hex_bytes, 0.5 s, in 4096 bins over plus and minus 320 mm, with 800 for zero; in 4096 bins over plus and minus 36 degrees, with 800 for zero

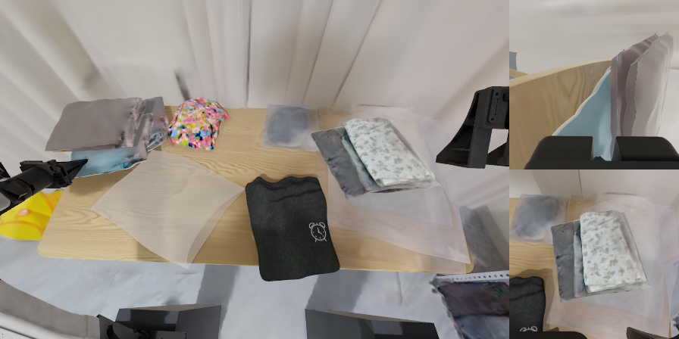R 345 268 191, 2 76 65, 100 0 -4, 73. L -511 499 349, 1 48 88, 0 -88 48, 0. Camera 571, 0 84 54, 100 0 0

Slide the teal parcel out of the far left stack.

80080080080080080001D7FA8E674B6DC7878B9FFF
